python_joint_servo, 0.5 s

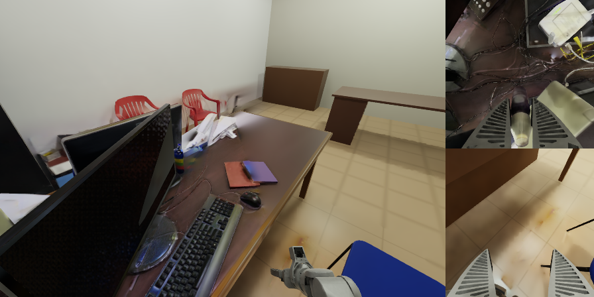R joints -67 -1 0 -102 0 -54 -1, 448 -245 -173, 52 -3 -85, -1 -100 3, 119. L joints -77 7 -111 -99 13 -27 56, 298 641 258, 10 6 -99, -57 82 -1, 42. Base. Camera 46 27 670, 86 0 -50, 0 -100 0
right.servo_j([-1.166, -0.017, 0.003, -1.777, 0.000, -0.935, -0.013])
right.gripper.move(0.119)
left.servo_j([-1.351, 0.127, -1.930, -1.730, 0.231, -0.468, 0.984])
left.gripper.move(0.042)
base.move(0.000, 0.000, 0.000)

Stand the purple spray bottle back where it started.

left.servo_j([-1.199, 0.265, -2.181, -1.426, 0.223, -0.470, 0.846])
left.gripper.move(0.036)
